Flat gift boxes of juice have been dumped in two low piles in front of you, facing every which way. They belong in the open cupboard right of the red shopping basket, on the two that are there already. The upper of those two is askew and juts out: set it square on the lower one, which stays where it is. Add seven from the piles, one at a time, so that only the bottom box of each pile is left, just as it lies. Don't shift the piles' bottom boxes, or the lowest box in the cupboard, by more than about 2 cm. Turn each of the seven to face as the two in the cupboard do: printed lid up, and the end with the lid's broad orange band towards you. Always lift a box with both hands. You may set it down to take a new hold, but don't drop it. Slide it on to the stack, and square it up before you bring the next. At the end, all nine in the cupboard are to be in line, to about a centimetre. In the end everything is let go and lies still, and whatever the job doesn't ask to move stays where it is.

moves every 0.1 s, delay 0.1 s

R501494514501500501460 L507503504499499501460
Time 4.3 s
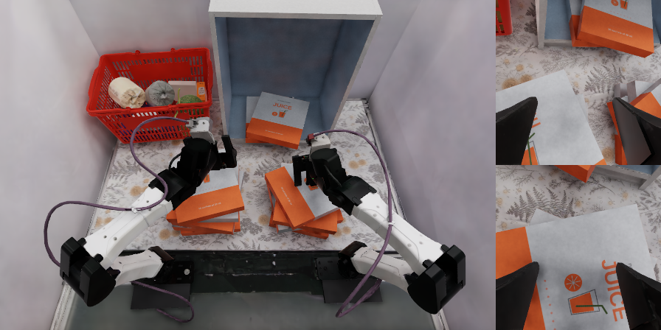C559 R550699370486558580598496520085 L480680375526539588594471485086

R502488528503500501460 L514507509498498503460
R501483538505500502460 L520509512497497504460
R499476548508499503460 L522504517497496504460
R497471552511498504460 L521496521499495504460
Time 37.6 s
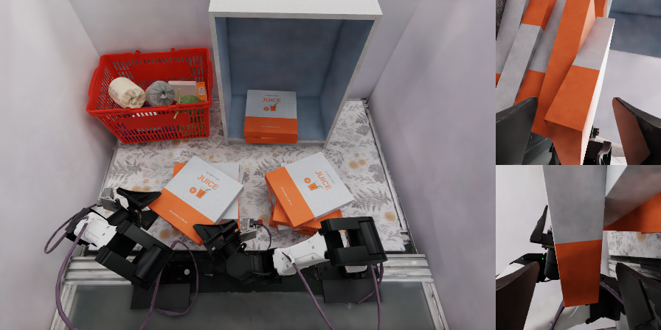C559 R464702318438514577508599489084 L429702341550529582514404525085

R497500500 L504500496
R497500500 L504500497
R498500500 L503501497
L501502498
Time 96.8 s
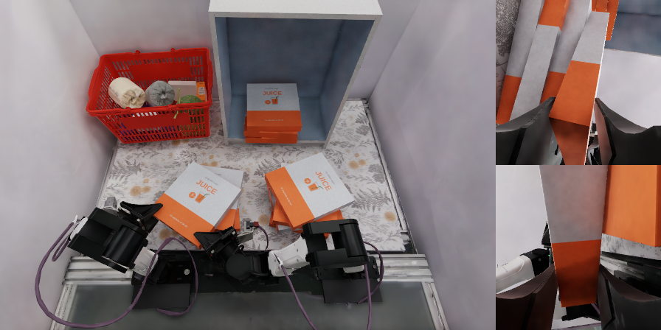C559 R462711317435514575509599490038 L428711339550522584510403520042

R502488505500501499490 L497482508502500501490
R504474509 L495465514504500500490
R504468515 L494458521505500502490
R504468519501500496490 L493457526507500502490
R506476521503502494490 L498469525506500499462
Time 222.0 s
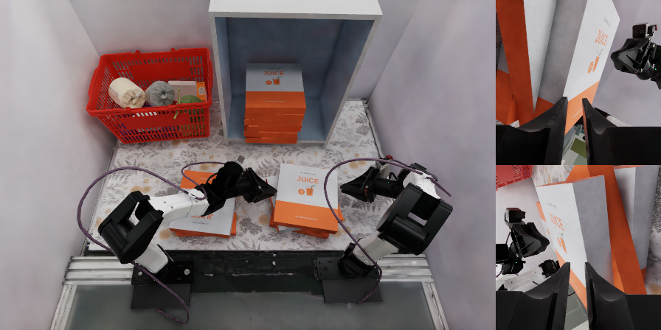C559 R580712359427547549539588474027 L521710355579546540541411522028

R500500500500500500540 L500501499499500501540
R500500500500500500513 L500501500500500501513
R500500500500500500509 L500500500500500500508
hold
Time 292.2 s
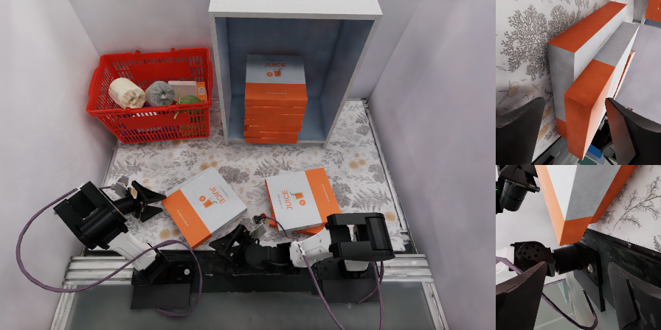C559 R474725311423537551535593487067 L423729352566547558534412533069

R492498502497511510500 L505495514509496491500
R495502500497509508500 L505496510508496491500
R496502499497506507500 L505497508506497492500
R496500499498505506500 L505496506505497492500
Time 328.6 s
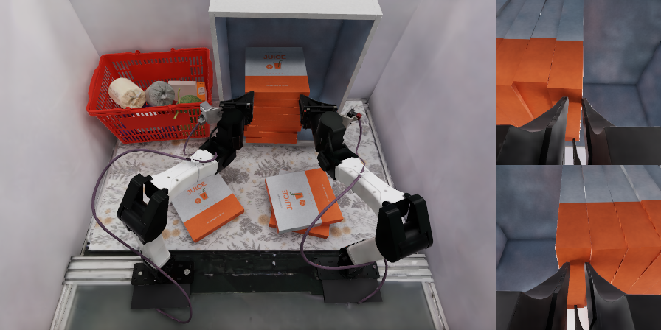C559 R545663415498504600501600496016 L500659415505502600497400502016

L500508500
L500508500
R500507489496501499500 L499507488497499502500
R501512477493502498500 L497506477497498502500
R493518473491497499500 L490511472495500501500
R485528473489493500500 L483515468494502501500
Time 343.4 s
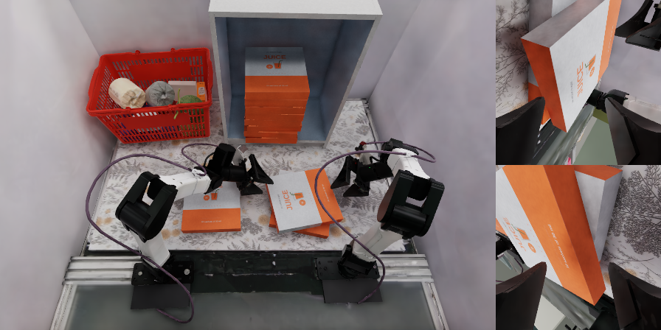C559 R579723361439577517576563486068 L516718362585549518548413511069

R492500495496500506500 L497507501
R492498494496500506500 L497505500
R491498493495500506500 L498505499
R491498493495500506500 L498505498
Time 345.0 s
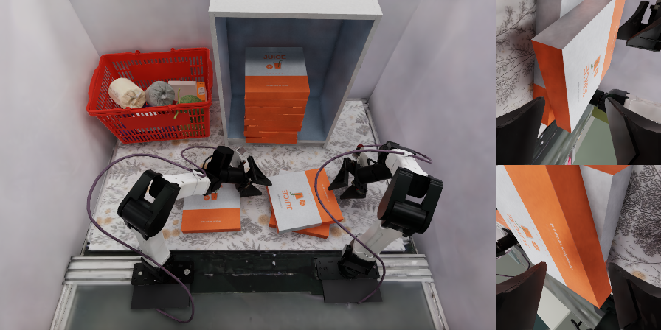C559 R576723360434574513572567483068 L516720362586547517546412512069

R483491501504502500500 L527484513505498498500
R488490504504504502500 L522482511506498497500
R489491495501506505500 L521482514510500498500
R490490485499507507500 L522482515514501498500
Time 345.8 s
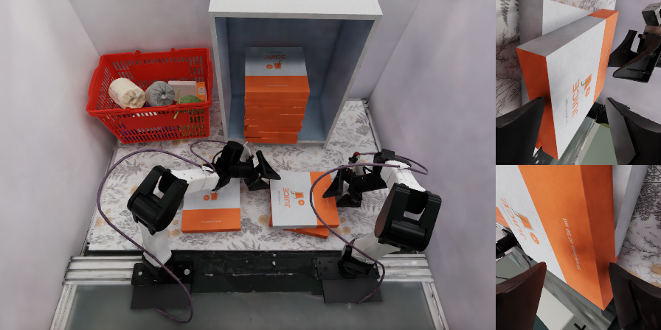C559 R571723350436575516572566480069 L524718370585547523547412505069

R482486469500506508500 L538487505516505503500
R482485472500508508500 L541487502515506503500
R481486476502508507500 L543488499515506503500
R480487479503508507500 L544489497514507503500
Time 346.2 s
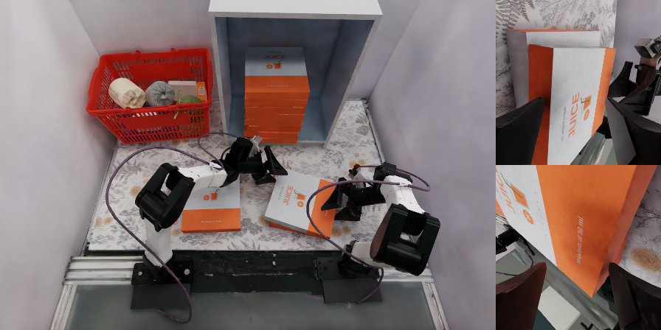C559 R568723340435574517571567477069 L530718374583548529551414495069

R479488482503506506500 L545490493514507503500
R479489485504505506500 L546491490513507503500
R480491487503505503500 L545492489513506504500
R483494489504506501500 L545493488512506504500
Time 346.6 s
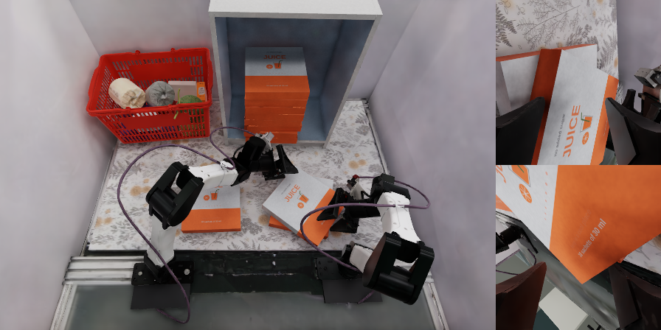C559 R562722329436574519569567473069 L540717377581547534555418482069

R495491495505505499500 L526491498510503504500
R508488501506504497500 L508488509508500503500
R514488507506503497500 L496487514506498503500
R516490504503502496500 L488484519506496503500
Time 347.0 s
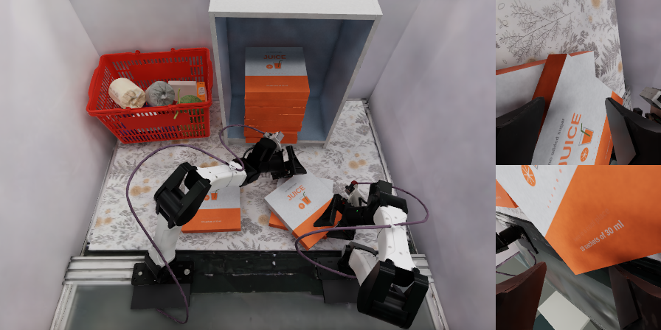C559 R561721326437574523569567473069 L545718377580547536557421477069

R517492499501500495500 L482480523507494502500
R521497505502501494500 L474472513505492499500
R527501514504504492500 L469463500503490496500
R526502518505503491500 L472462491502491495500
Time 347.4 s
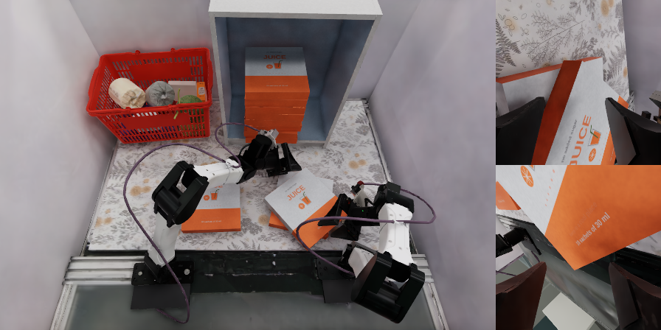C559 R564720326438575524568567469069 L538718380577550540560422481069

R526503520505504492500 L480456482502492492500
R527502522506505492500 L486457477502493491500
R528502523506506493500 L486463470501493492500
R527501526506507495500 L489466465501492491500
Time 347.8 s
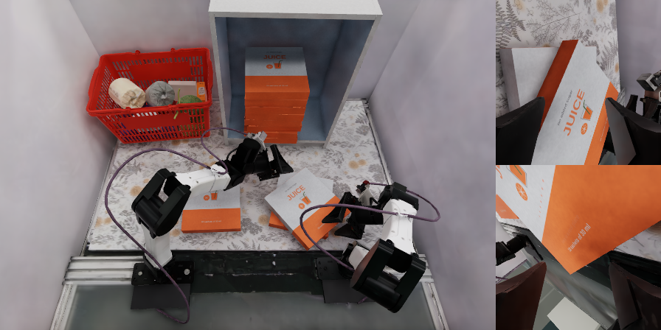C559 R568721329440575527566566464069 L530711372577547543557419487069

R526501528507507496500 L492467461501491490500
R525500529508508497500 L493471460500490490500
R525499530508509499500 L495476460500490490500
R524498532509510500500 L497479463500489490500
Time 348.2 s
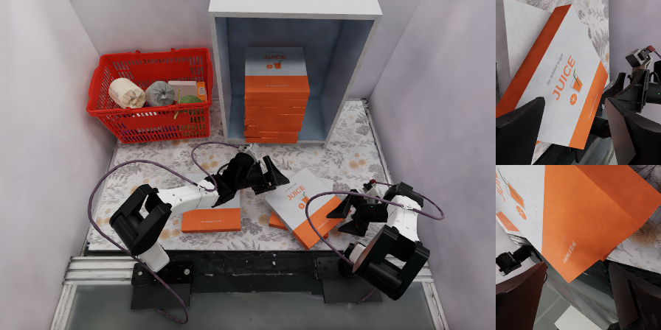C559 R573723334441574532563567460069 L527707358578544545553415493069

R524498532508510501500 L499482462499488490500
R523499532509510502500 L502485463499487490500
R523499532509510502500 L503486464499487489500
R523499533510510503500 L504488465499486489500
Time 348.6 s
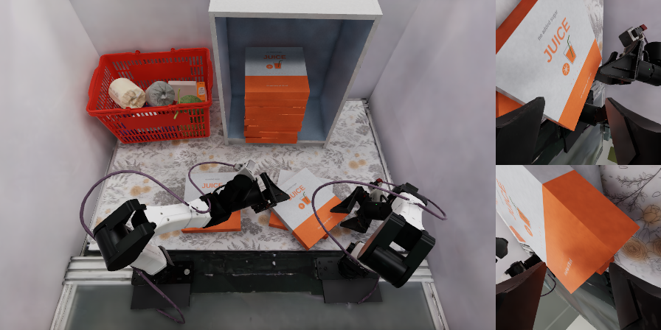C559 R577725339440570539555571457069 L527707342577542547548412499069

R519497527509508501500 L502487481500488491500
R517498526510508502500 L504491484500487491500
R515499525510508504500 L506495484500487492500
R514502525510509506500 L507504475499487492500
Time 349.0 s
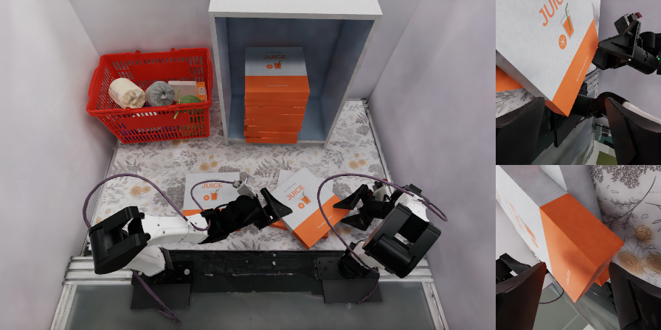C559 R579726343440566545549575456069 L529709333576540551544410505069

R511502521509507505500 L507502480499490494500
R511502522511508505500 L508504484499488493500
R512500525512508506500 L511504484499487492500
R513501527513509508500 L513508476498486491500
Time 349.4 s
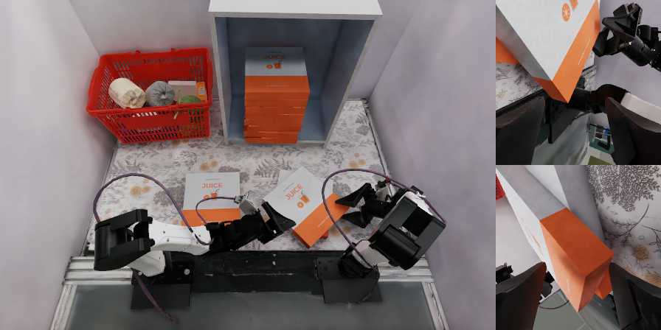C559 R581727347439561551543579457069 L532712324575539553540409509069

R514500530514510509500 L521507472498487490500
R514500530516510509500 L526501479498486487500
R514499529516510509500 L530495485498485485500
R513498529517509509500 L534492489498485484500
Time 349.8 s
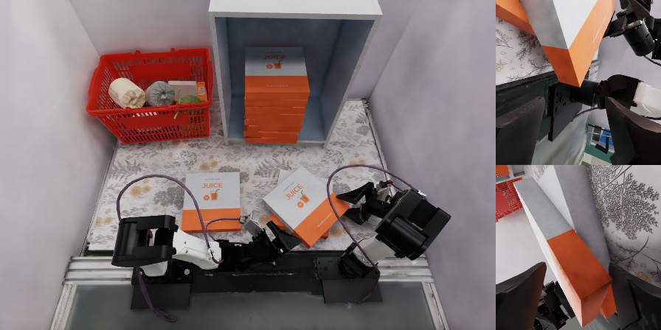C559 R582729353437549560530587461069 L537721312574539555537408515069

R512497528516508508500 L533490492498486483500
R511495526516507507500 L528494495499488486500
R511494522514506504500 L520494498499489489500
R511494519513505502500 L514494501500491491500
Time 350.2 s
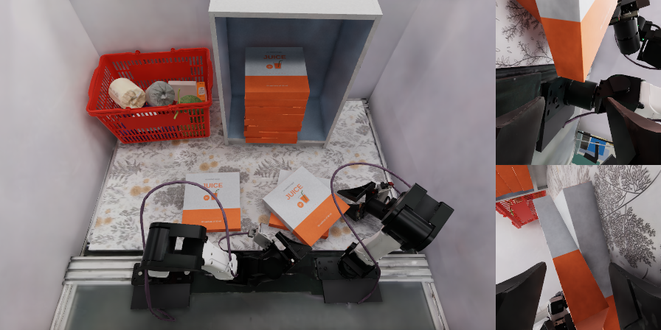C559 R584730359439535570517593468069 L546725308572534560528406521069

R511494517512504501500 L511493503501493493500
R510494514511503500500 L509496503501494495500
R509495512509503500500 L508498503501495497500
R508495511508502499500 L508496502501496497500
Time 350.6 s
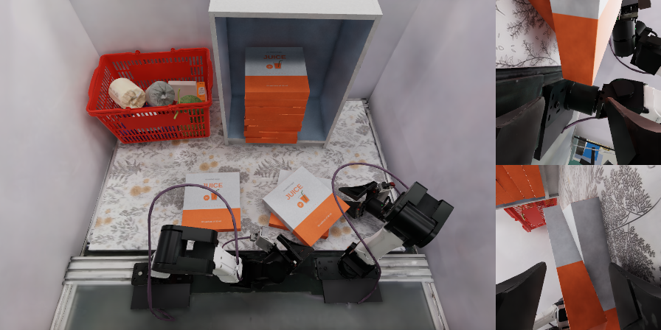C559 R585730362440529575514596474069 L547728308571533562525406523069

R508495510508502499500 L508496502502496497500
R508496510508502499500 L508497502502496497500
R507496509507502499500 L508498502502496497500
R506496508506501498500 L507495502502496497500
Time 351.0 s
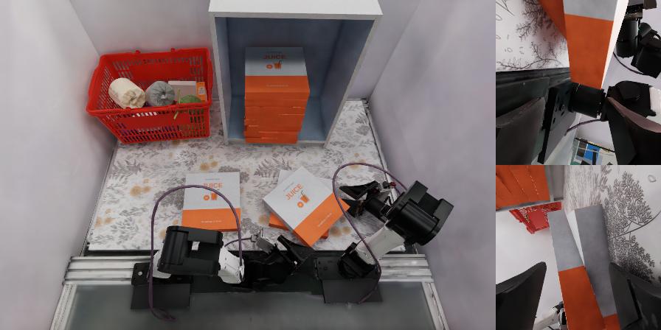C559 R585730363441526577512597477069 L548730308571534562525406523069

R506495507506501498500 L507491502502496497500
R505495506505500498500 L507488502502496497500
R504496504504500498500 L506488502502496497500
R504496504504500498500 L505490502502496497500
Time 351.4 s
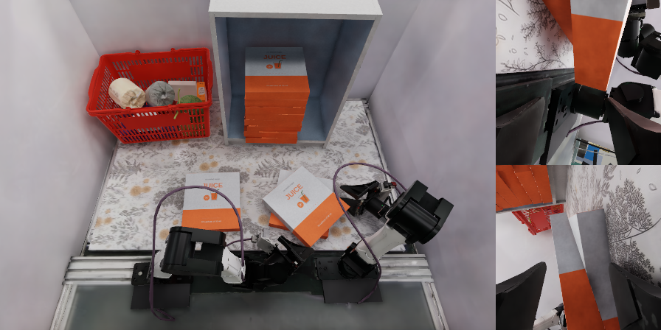C559 R586730364442524578512597479069 L549731308571534562524406523069

R504497504503500498500 L505490502502496498500
R503498503503500498500 L504492501502497498500
R502499502 L502495500
R502499501
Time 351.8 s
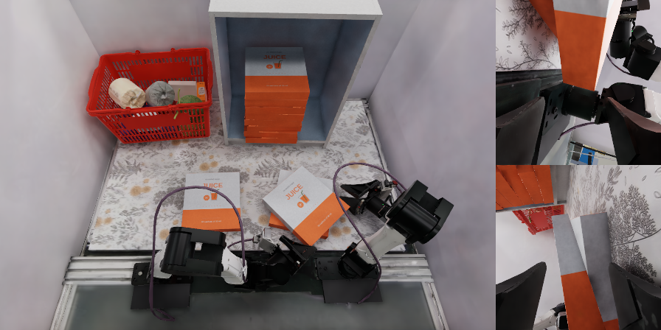C559 R587729365442523578514597482069 L550728308570531565521405523069

L499502500
L499502500
L500502499
L500502499
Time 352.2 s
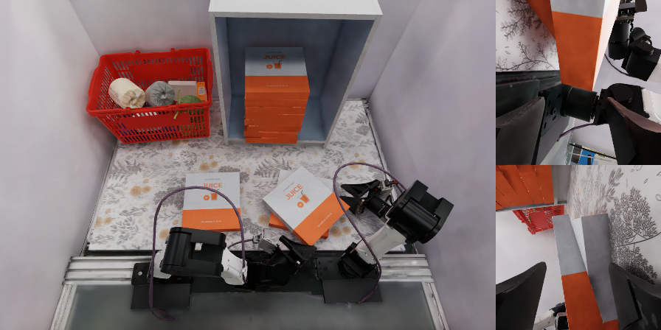C559 R587729365442523578514597482069 L550728309569530565521405522069

L500502499
L500502499
L500502499
hold
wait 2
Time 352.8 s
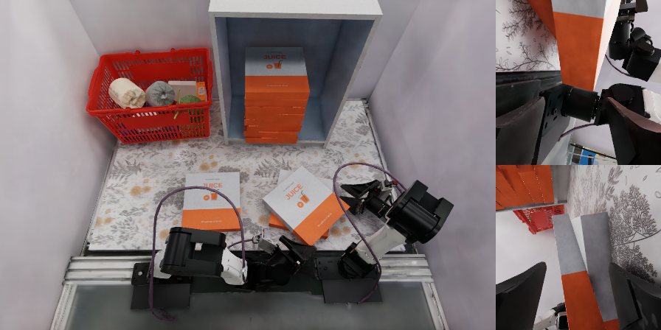C559 R586729364442523578513597481069 L550728309569531565521405522069

hold
R500499491501503499500 L495508508501504504517
R498498482501505498500 L491515517501507507517
R496498482501505498500 L490515516501507507512
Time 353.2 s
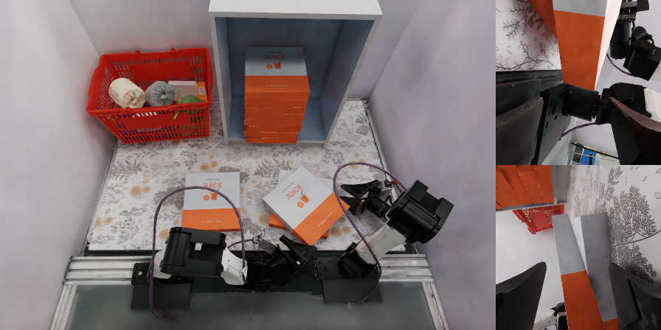C559 R587729364443523579514597482069 L550729309570532564523405522079

R488499477 L491511523501505504500
R484501477 L496503519501504501500
R483503475 L498501517501504500500
R483503477498499503500 L499499517501502499500
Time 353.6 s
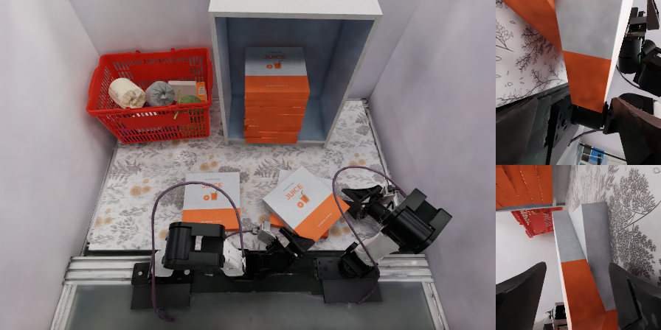C559 R586728359447523582516597483069 L549731315571535561528406521085

R483503480498499503500 L500497514501501498500
R483504483498498504500 L500496517501499497500
R485503484498499503500 L500495518501498497500
R486502486499499503500 L500495520501497497500
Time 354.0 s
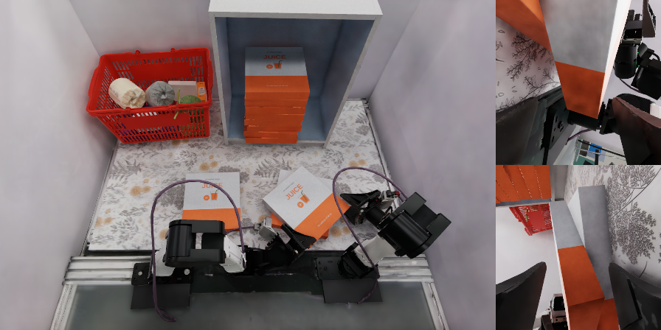C559 R584729355446524581516597482069 L550730316573534559526406521085

R487502487499499503500 L501494519501496498500
R486502487499499503500 L504492514501498497500
R487501488499499503500 L504492510501499497500
R489501490499499503500 L502494509
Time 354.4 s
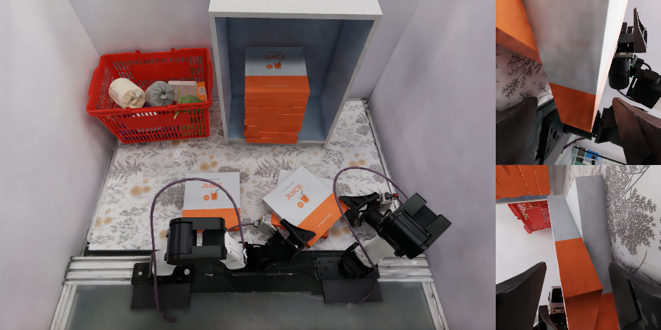C559 R583729353446524581516597482069 L550730320572533561525406522085

R490500492500499503500 L501495507
R491500494 L502495505
R492499495 L502495505
R493500496 L502495505
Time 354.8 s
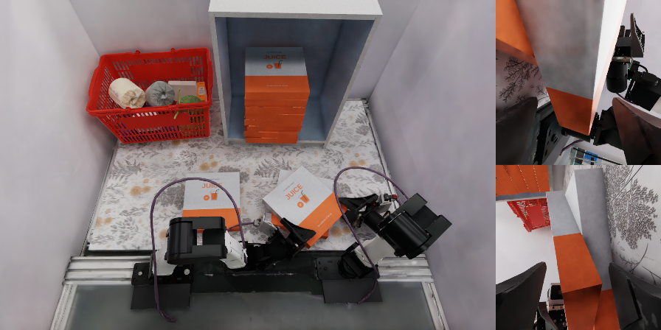C559 R582729352445524580515597482069 L550730321572533561524406522085

R493500496 L501495505
R495500497 L501496503
R498499499 L502496501
L501497500
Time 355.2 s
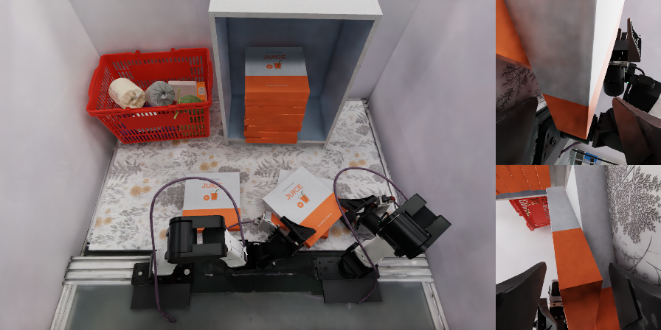C559 R580729351445523580513597482069 L550729322572532562524405521085

hold
hold
hold
hold
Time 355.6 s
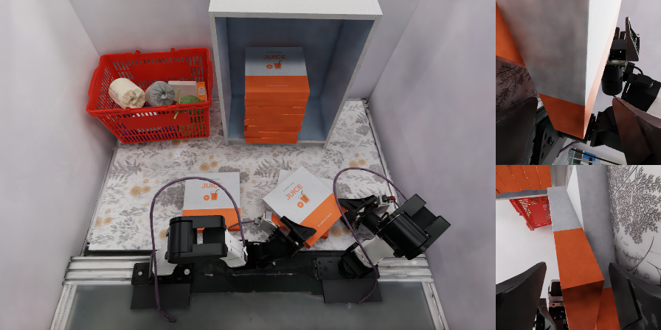C559 R580729351445522580514597482069 L551728322572531562523405521085

hold
R500500500499500500460 L500500500500500500460
R500500500499500500460 L500501500500500500460
R500501500499500500460 L500500500500500500460
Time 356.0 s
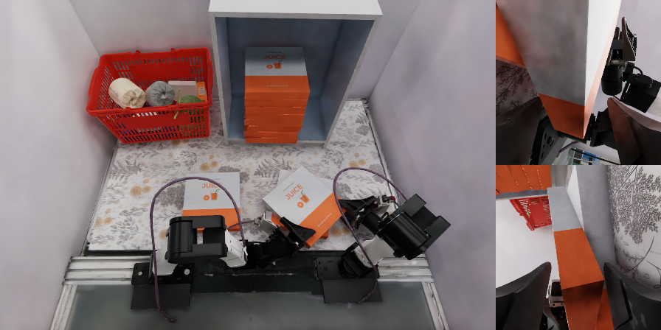C559 R580728351445521581512598484041 L551728322573530562522405521047

R501504500498501499460 L499502500500500501460
R501504499497501499460 L499503499500500502460
R501504499498500499461 L498505499500500502460
R501504499 L498505499500500502460
